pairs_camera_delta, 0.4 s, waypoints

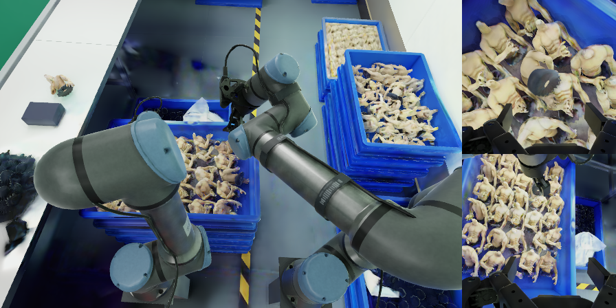R -21 -119 908, -48 27 83, -4 -96 29, 87. L -320 -6 1118, -24 29 93, 78 -51 36, 88. Camera 1600, 0 -50 -87

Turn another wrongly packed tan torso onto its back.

R: grip=+1 | L: position x=-15 y=-1 z=+25 rotation rx=+4.3 ry=-5.1 rz=-14.2
